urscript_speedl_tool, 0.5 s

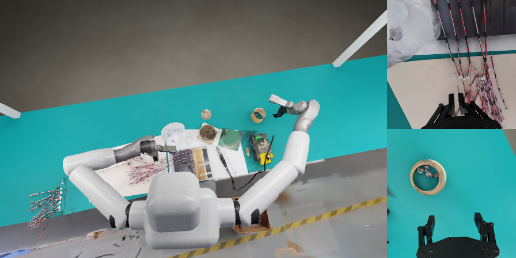R 515 1089 525, -12 89 43, 45 -34 83, 71. L -242 1179 245, 0 100 0, 17 0 -99, 8. Camera 1254, -1 94 34, 100 1 0

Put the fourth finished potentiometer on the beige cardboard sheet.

speedl(in_tool([0.000, 0.000, 0.000, 0.00, 0.00, 0.00]), a=5) # right
rq_move(2) # right
speedl(in_tool([0.123, 0.026, 0.000, 0.00, 0.00, 0.00]), a=5) # left
rq_move(228) # left
